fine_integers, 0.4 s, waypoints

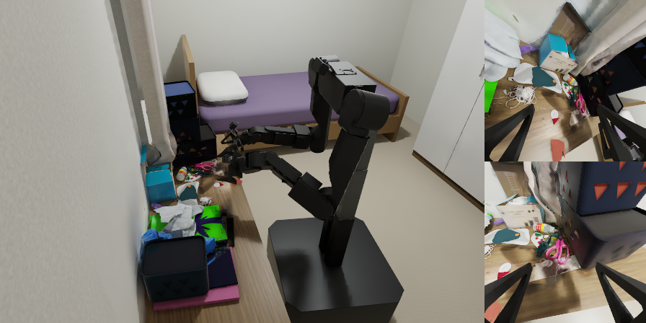R 444 -227 99, 92 1 -38, 1 -100 -1, 99. L 474 12 148, 83 -39 -39, -6 -78 63, 99. Camera 496 1074 904, -9 -82 -56, -99 11 0
44421,-22664,9927,-26053,-26,-17425,9932,47430,1249,14838,21815,3468,12104,9885

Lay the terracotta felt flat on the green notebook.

44421,-22664,9927,-26053,-26,-17425,9932,42170,-5300,10500,24009,2597,8619,9885
